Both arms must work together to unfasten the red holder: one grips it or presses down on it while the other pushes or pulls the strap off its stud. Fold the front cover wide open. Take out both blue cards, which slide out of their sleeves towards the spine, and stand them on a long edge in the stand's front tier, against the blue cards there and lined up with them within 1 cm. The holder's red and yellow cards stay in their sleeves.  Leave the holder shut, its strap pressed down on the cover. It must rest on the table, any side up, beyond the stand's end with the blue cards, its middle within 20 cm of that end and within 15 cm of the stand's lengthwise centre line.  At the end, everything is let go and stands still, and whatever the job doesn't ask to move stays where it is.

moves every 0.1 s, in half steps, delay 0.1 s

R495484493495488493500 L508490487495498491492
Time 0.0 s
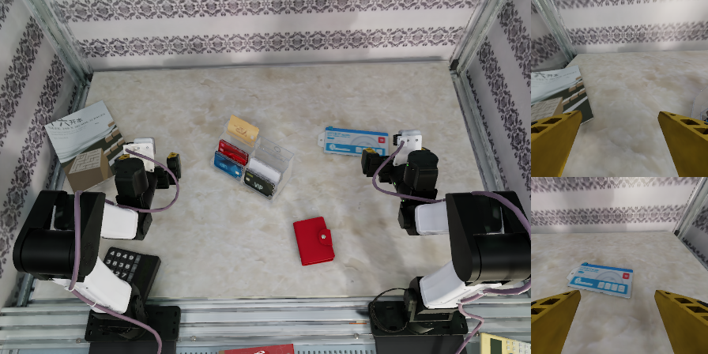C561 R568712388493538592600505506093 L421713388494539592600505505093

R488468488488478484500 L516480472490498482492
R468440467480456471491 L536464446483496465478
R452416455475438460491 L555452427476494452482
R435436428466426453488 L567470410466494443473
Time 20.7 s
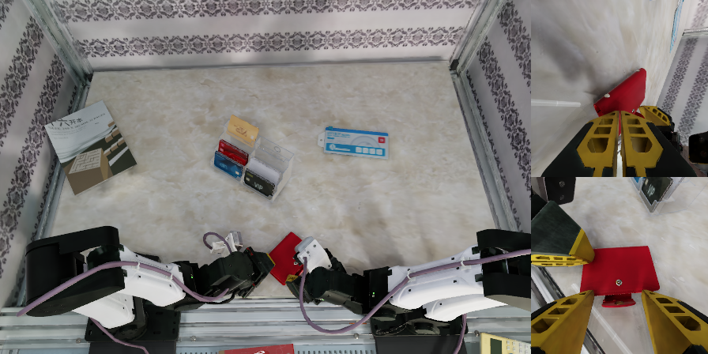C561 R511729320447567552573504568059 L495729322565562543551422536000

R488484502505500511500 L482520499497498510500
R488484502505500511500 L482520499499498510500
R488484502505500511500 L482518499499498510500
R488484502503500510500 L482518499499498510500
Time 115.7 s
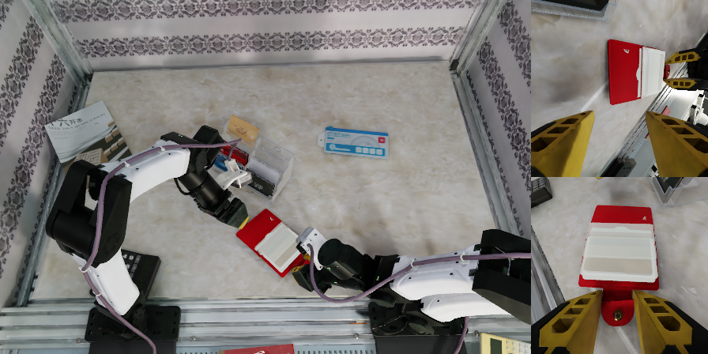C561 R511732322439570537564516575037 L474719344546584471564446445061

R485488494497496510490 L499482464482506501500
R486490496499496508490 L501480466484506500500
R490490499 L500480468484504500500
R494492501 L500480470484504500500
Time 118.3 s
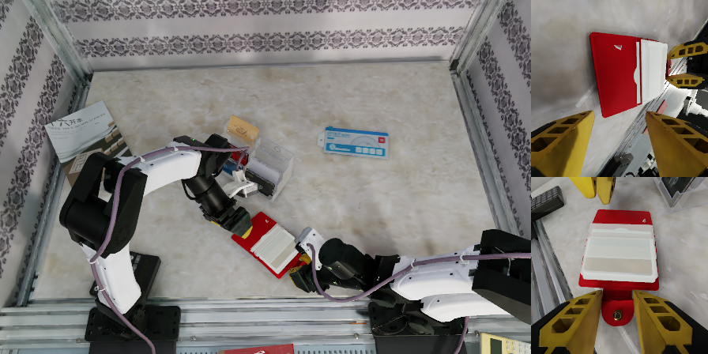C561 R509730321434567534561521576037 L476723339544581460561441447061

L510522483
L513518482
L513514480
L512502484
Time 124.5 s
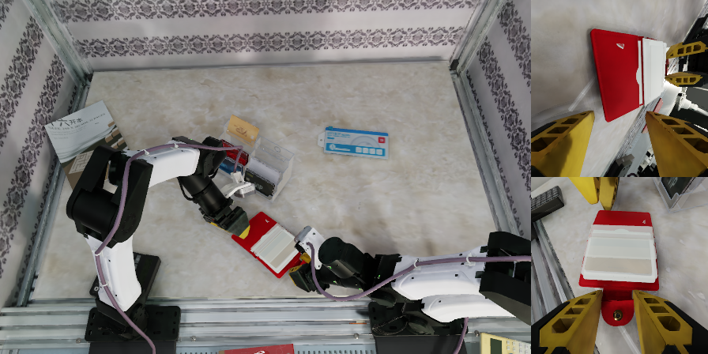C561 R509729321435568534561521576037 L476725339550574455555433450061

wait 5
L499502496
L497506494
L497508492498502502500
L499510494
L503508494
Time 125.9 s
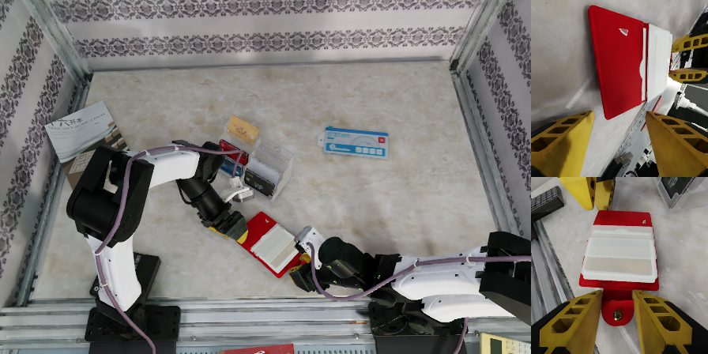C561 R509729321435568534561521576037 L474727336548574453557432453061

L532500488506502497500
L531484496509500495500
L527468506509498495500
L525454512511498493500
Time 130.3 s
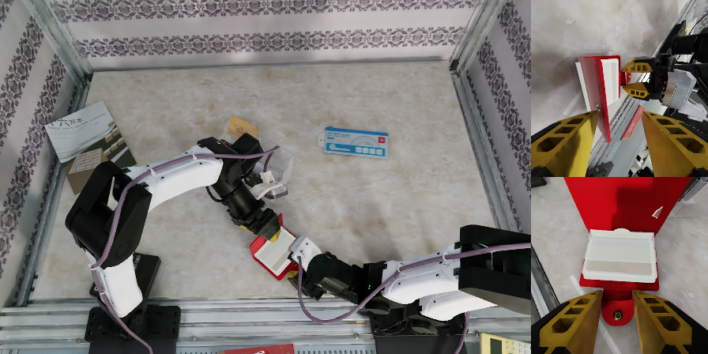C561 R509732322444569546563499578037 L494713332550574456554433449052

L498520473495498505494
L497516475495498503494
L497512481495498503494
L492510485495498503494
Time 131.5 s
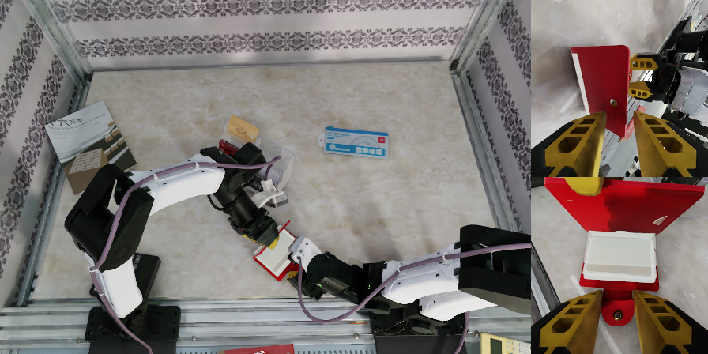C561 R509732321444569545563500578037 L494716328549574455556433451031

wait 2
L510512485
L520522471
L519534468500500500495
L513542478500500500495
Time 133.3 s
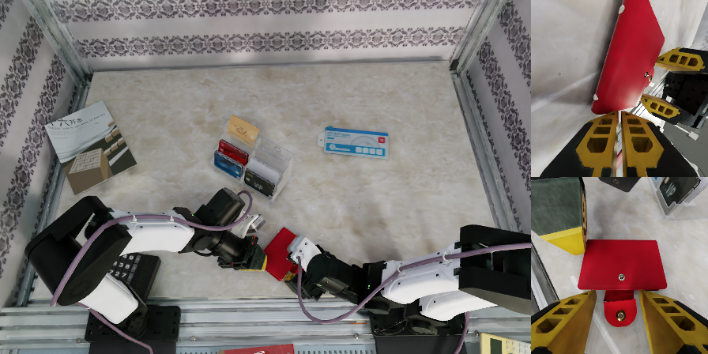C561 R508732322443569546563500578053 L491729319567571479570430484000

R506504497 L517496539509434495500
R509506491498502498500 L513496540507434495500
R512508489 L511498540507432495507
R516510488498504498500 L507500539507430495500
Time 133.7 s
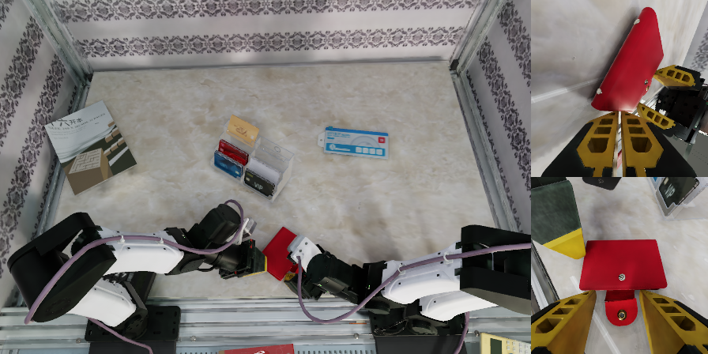C561 R508731321443568546563500578054 L492729319571571497571429502000

R520512487 L505502539507430495500
R522514485499504496500 L503506539507428495500
R524518487497504494500 L498506540506444497500
R526524489497502492500 L494506540506458499500
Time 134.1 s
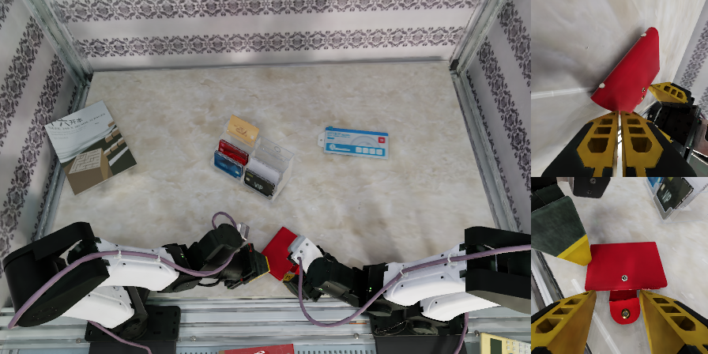C561 R507730321442566548564501577054 L493729319571569516566427519000

R527526492497502490500 L493506537506470501500
R527526492497500490500 L491508535508478503500
R527526492497500490500 L492508531507482505500
R527526492497500490500 L492510529507486505500
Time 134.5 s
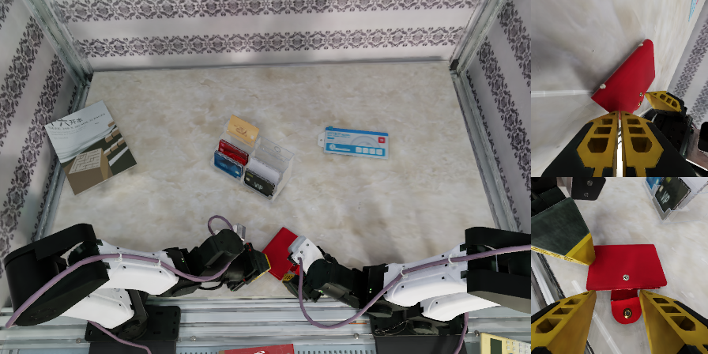C561 R507730321442566548565502576054 L493729320570568521563426526000

R525526491497500490500 L492510525507488505500
R523524493495500489500 L493508519507490505500
R521524495495500489500 L494508515505492505500
R521522495495500489500 L492508511503494505500
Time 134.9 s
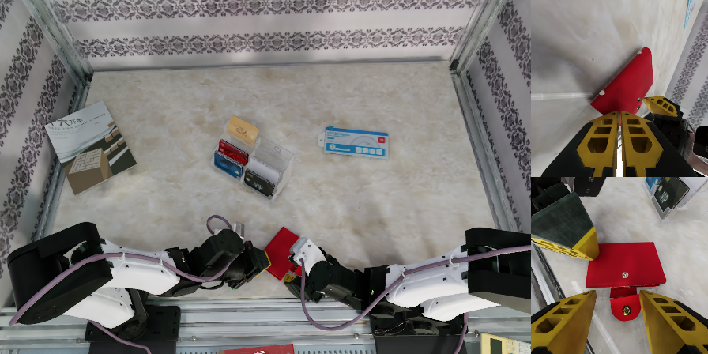C561 R508730320442565549565502576054 L493729322570567526562426526000

R519522495495500489500 L493508509501496504500
R517520494495500489500 L494508503
R517520494495500489500 L494508503
R515518494497498490500 L494508501
R515518496497498490500 L494508501
R515518496497498490500 L494508501
R515518496497498490500 L494508501
R515518494497498492500 L494508501
R515516494497498492500 L494508501
R515516494497498492500 L494508501
R515516496497498492500 L494508501
R515516496497498492500 L494508501
R515516496497498490500 L494508501
R513516496497498490500 L494508501
R513516496497498492500 L494508501
R516514500497488490500 L494508501
R516510504499478490500 L494508501
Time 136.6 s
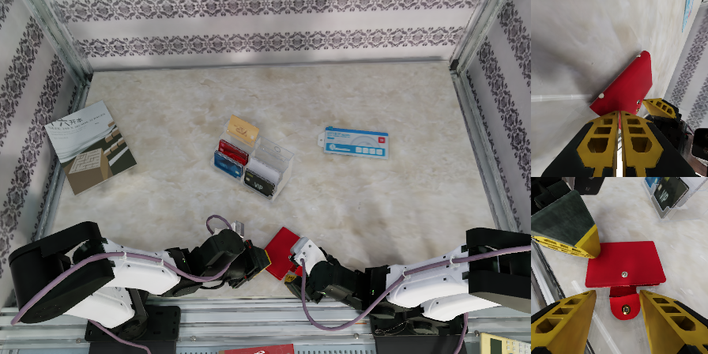C561 R508730320442565548565502576054 L493729323569567527561426526000

R516510504499476490500 L494508501
R516514502501480490500 L494508501
R512514500503488492500 L494508501
R490494503506490503500 L494508501
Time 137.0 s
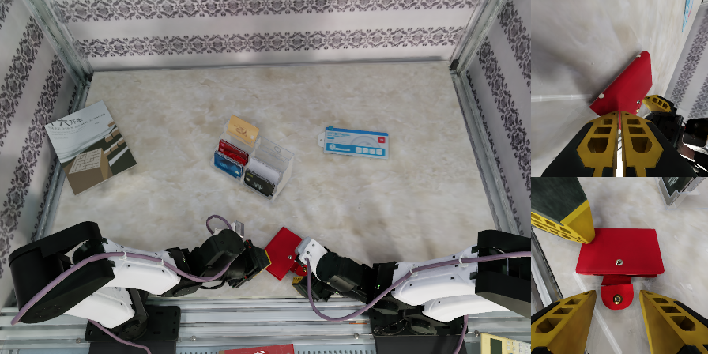C561 R512733320442570542560501580054 L493729323569567527561425526000

R490492503505494505500 L494508501
R489492505503494505500 L494508501
R489492505503496505500 L494508501
R489492505503496505500 L494508501
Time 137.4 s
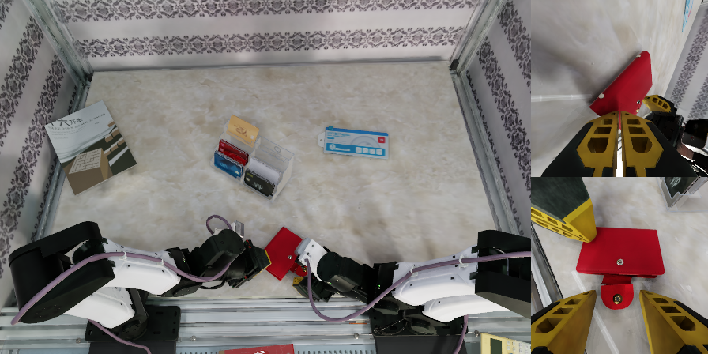C561 R512733320442570542558500581054 L493729323569567527561425526000

R489492505503496505500 L494508501
R487490504503496506500 L494508501
R489490505503496506500 L494508501
R487490504503496506500 L494508501
R489490505503496506500 L494508501
R489492505503496505500 L494508501
R489490505503496505500 L494508501
R489492505503496505500 L494508501
R489492505503496505500 L494508501
R489492505503496505500 L494508501
R485488506503496505500 L494508501
R479484509503496505500 L494508501
R479484509503496505500 L494508501
R479484509503496506500 L494508501
R479482509503496506500 L494508501
R479482509503496506495 L494508501
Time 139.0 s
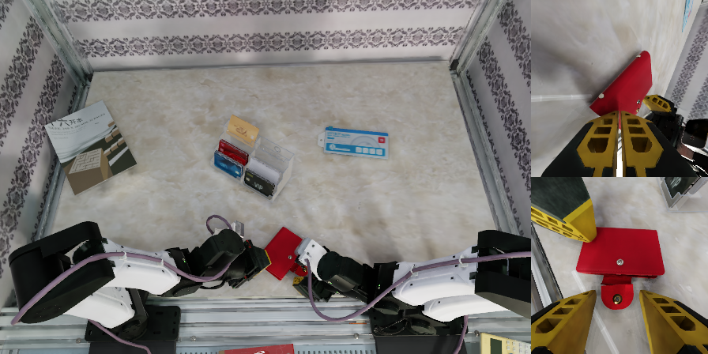C561 R512733320442570541558500582054 L493729323569567527561425526000

R479482509503498506495 L494508501
R477482507503496506490 L494508501
R477482507503496506490 L494508501
R477482507503496506490 L494508501
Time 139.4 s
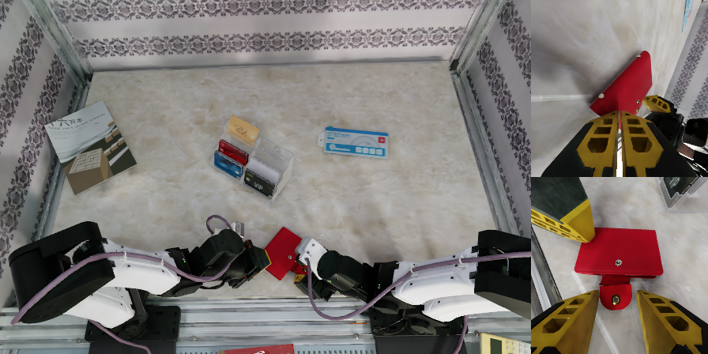C561 R513733321442570542558500581044 L493729323569567527561425526000

R477482505503496506490 L494508501
R479482505505496507490 L494508501
R481482503505496509490 L494508499
R481484503505496509495 L494508499
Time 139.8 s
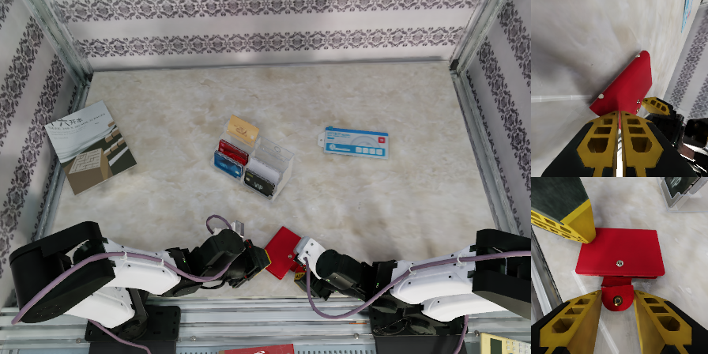C561 R512733321442571541558500581037 L493729323569567528561425526000

R483484504503498506495 L494508499
R483484504503496506495 L494508499
R483484504503496506505 L494508499
R483486504503496506500 L494508499
R483486504503498506500 L494508499
R483486504503498506500 L494508499
R483484504505498507500 L494508499
R483484504503498506500 L494508499
R483484504503498506500 L494508499
R483484504505498507500 L494508499
R483486504503498506500 L494508499
R483484504503498506500 L494508499
R483484504505498507500 L494508499
R483484504505498507500 L494508499
R483482504493498493500 L494508499
R483480506485498480500 L494508499
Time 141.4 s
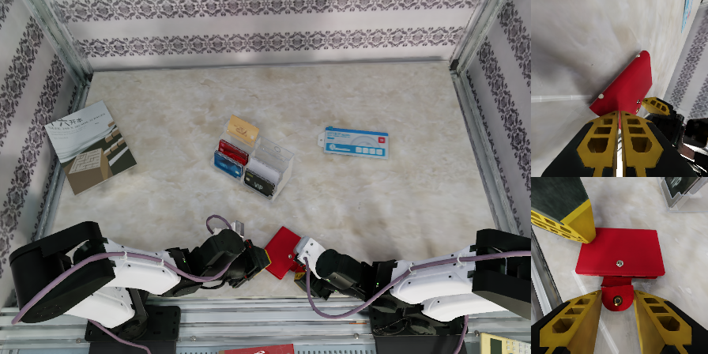C561 R512733321443571541558500582037 L493729323569567528561425526000

R483478504474498470500 L494508499
R486480502470498466500 L494508497
R485478504470498466500 L494508497
R483478504470498468500 L495508495
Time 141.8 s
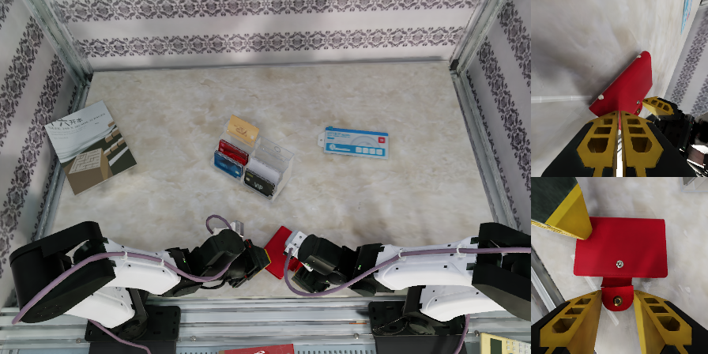C561 R512733321457585531558500581037 L493729324569567528561425526000

R481478505472496468500 L495508495
R481476507474496470500 L494506497
R479476507474496470500 L495506495
R477476509474496470500 L495506495
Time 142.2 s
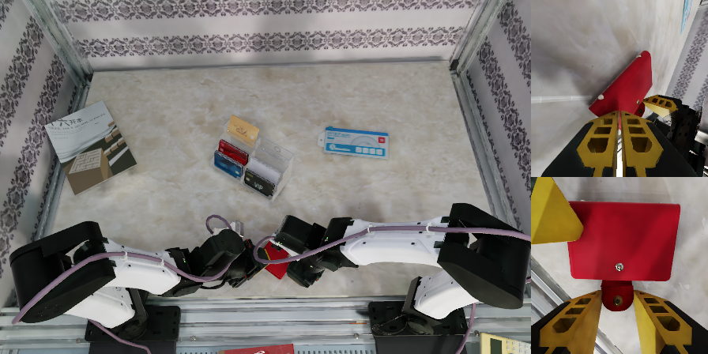C561 R512732321480597513559501581037 L493729324569567529561425526000

R477478509484496484500 L495506495
R477480507494496497500 L495508495
R477482509503496508520 L495506495
R472480510507496511520 L497506495
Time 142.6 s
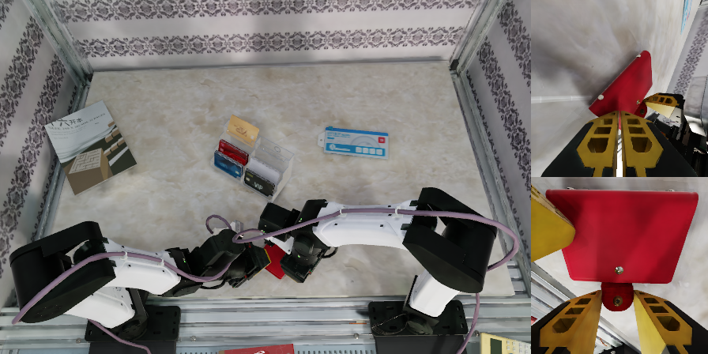C561 R513731321496600500559502581040 L493729324569567529561425526000

R474482511507496511512 L497506495
R474482513509498511500 L497506495
R484486510517500523500 L498504498
R494490503526502532500 L498504498
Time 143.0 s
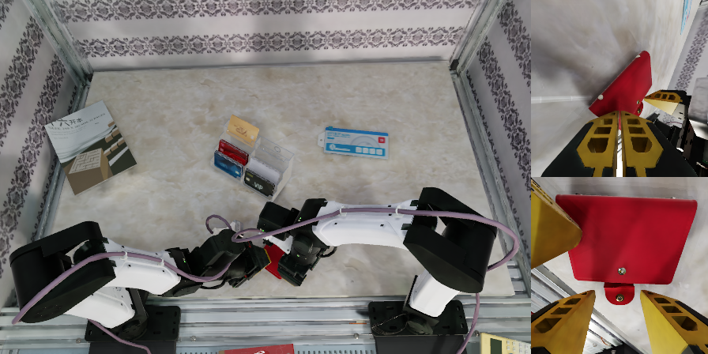C561 R511730321495600500558503581056 L493729324569567529561425526000

R505494497533504539500 L498504498
R503494496536504543500 L498504498
R495494503538508546500 L498504498
R490492511542510548500 L498504498
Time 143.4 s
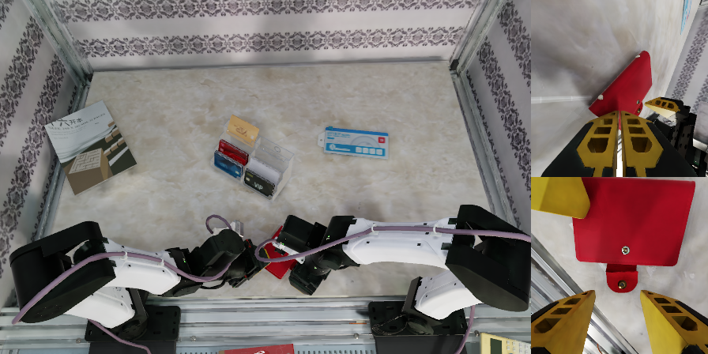C561 R516731317481598509556503583056 L493729324569567529561425526000

R482490516533512539500 L498504498
R479486517531512539500 L498504498
R479484519529514538500 L498504498
R488486514529512538500 L498504498
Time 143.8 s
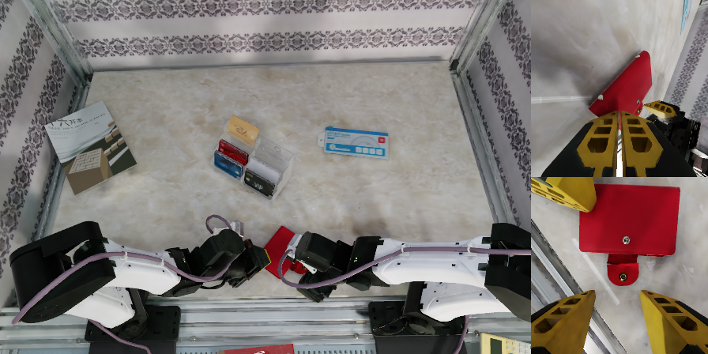C561 R517732315467592520556502583056 L493729324569567529561425526000

R490484513529512538500 L498504498
R488482514529512538500 L498504498
R490482513531514541500 L498504498
R486480516524514534500 L498504498
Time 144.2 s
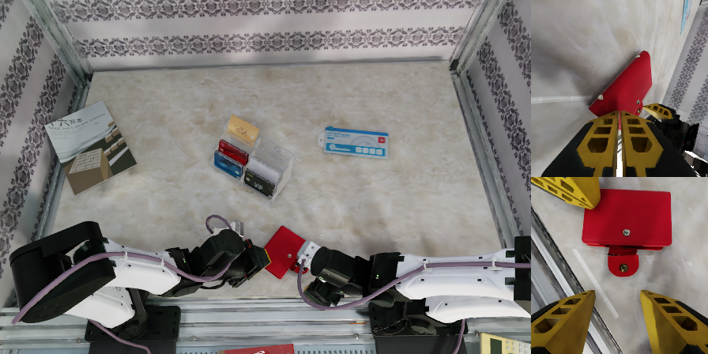C561 R519732314457585529556500583056 L493729324569567529561425526000

R483478520518514527495 L498504498
R479474523513514522495 L498504498
R481478520509512519490 L498504498
R484482516508510517490 L498504498
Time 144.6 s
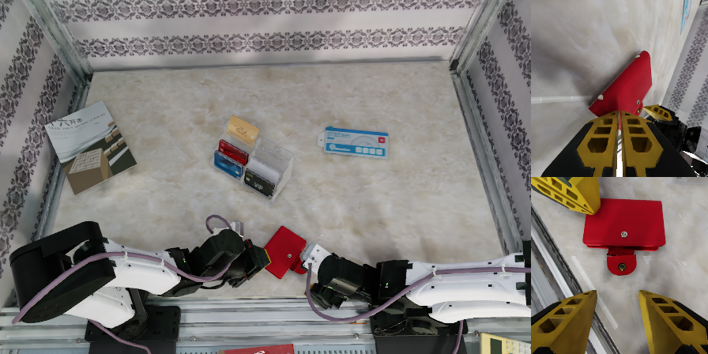C561 R519732314453581534557499582051 L493729324569567529561425526000

R484482514508508517490 L498504498
R486484512508508515494 L498504498
R489488509506504513500 L498504498
R491490505503502508500 L498504498
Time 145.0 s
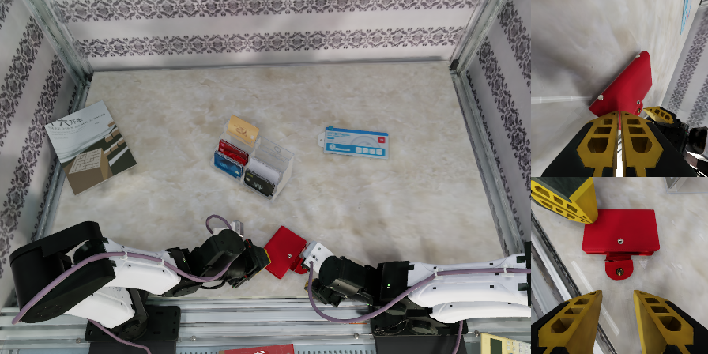C561 R518731316450578538560499580038 L493729324569567529561425526000

R494494503 L498504498
L498504498
R500500500500500500495 L498504498
R500502500500500498495 L498504498
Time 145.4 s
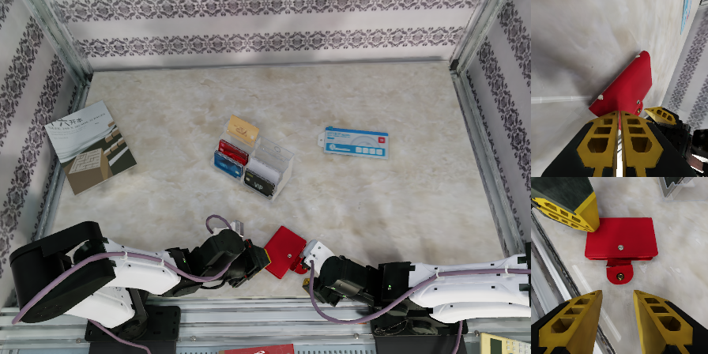C561 R517730316448576539561500580037 L493729324569567529561425526000

R502502500500500498490 L498504498
R502502500500500498490 L498504498
R500502498498500498490 L498504498
R500502498498500498493 L498504498
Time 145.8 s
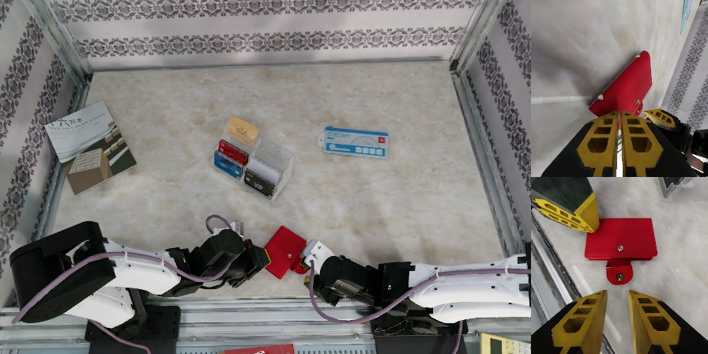C561 R517730316448575540561500579025 L493729324569567529561425526000

L498504498
L498504498
L498504498
L498504498
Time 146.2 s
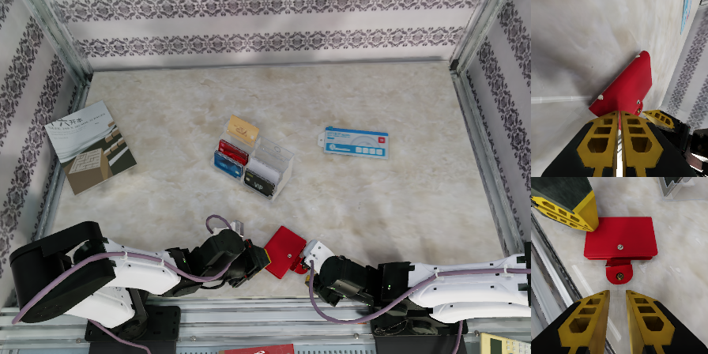C561 R517730316448576540561500579019 L493729324569567529561425526000

L498504498
R500498500500500500495 L498504498
R500498500500500500495 L498504498
R500498500500500500492 L498504498
R500498500500500500493 L498504498
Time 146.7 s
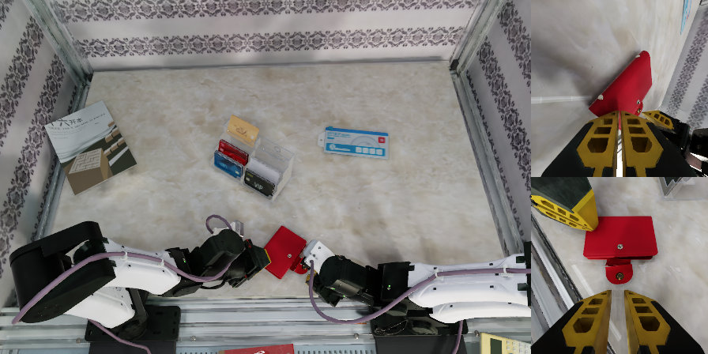C561 R517730316448576540561500579013 L493729324569567529561425526000

R500498500500500500494 L498504498
R500498500500500500495 L498504498
L498504498
L498504498
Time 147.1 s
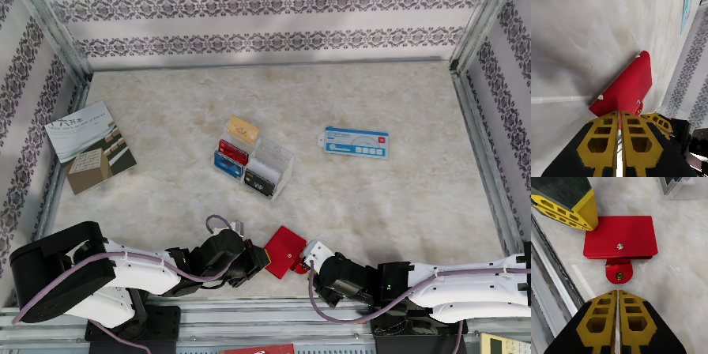C561 R517730316449576539561500579000 L493729324569567529561425526000

L498504498
L498504498
L498504498
L498504498
L498504498
L498504498
L498504498
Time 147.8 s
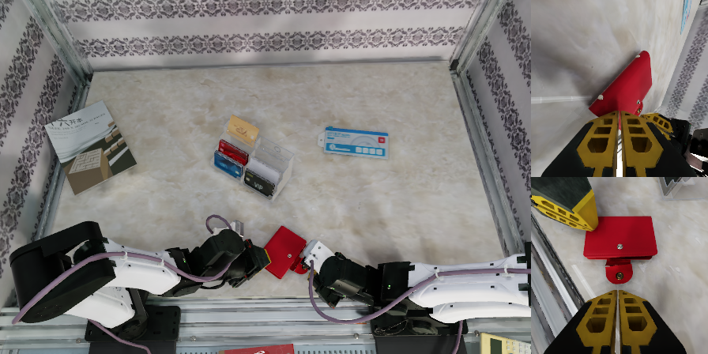C561 R517730316449576540561500579000 L493729324569567529561425526000

L498504498
L498504498
L498504498
L498504498
L498504498
L498504498
L498504498
L498504498
R498506502503498505500 L498504498
R497512504507496507500 L498504498
R497516506509496511500 L498504498
R501520506509496509500 L498504498
R501522506507496505500 L498504498
R497518508508496503500 L498504498
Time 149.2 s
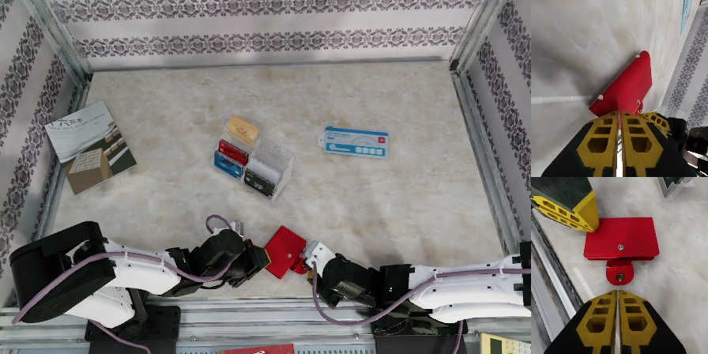C561 R517731316445573540561502580000 L493729324569567529561425526000

R499516506506498503500 L498504498
R503512505 L498504498
R505510505 L498504498
R507510505 L498504498
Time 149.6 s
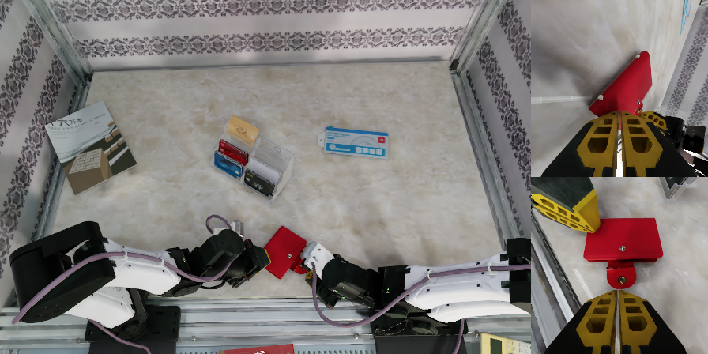C561 R516732317444572541560502580000 L493729324569567529561425526000

R506510503 L498504498
R506508503 L498504498
R506508503 L498504498
R504504503 L498504498
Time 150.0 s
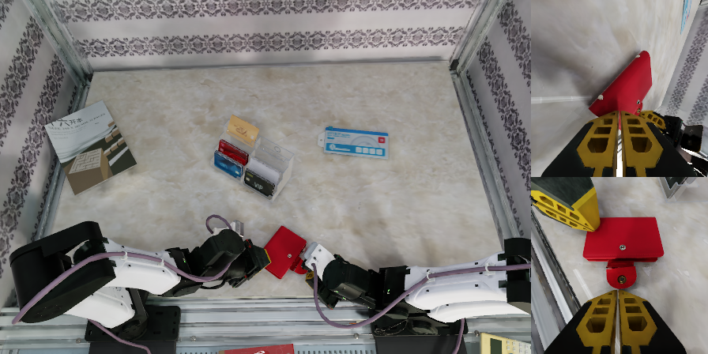C561 R516733317443571541559502580000 L493729324569567529561425526000

R504504503 L498504498
R504504503 L498504498
R504504503 L498504498
R504502501 L498504498
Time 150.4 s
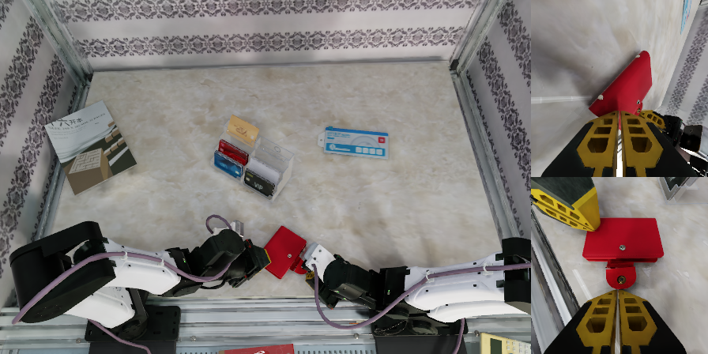C561 R516733317443571541559501581000 L493729324569567529561425526000

L498504498
L498504498
L498504498
R500502502 L498504498
R499502504 L498504498
R497502506500502498500 L498504498
R494502503 L498504498
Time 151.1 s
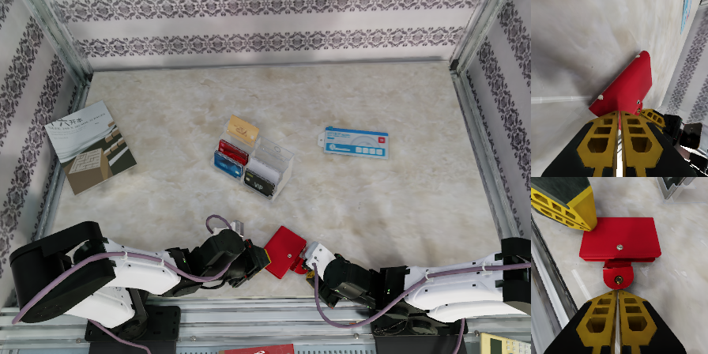C561 R516733318443571542560500580000 L493729324569567529561425526000

R492496503 L498504498
R489488505 L498504498
R487482506 L498504498
R487480506 L498504498
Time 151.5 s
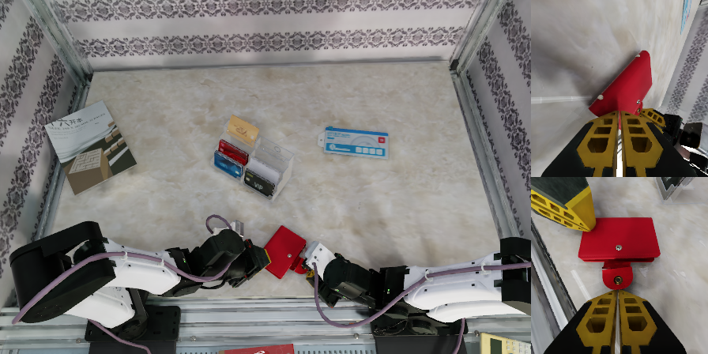C561 R516733318444571543560500580000 L493729324569567529561425526000

R483474508 L498504498
R479468507 L498504498
R475466509 L498504498
R470464510 L498504498
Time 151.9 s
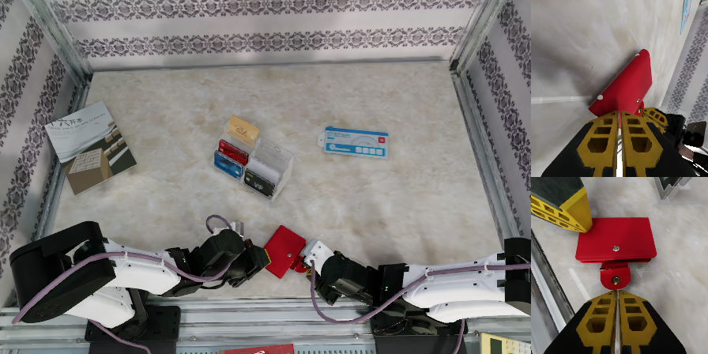C561 R517732319446572543561498579000 L493729324569567529561425526000

R466466509499498506500 L498504498
R469472506 L498504498
R478482501 L498504498
R484490498 L499502496
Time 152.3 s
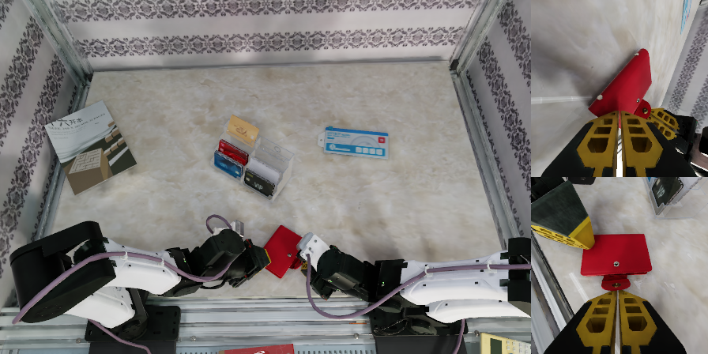C561 R514728321445570545562498578000 L493729324569567529561425526000

R489494494496496499500 L499504496
R489494494496496499500 L498502498
R489494494496496499500 L498502498
R489494494496496499500 L498502498
R489496494496496499500 L498502498
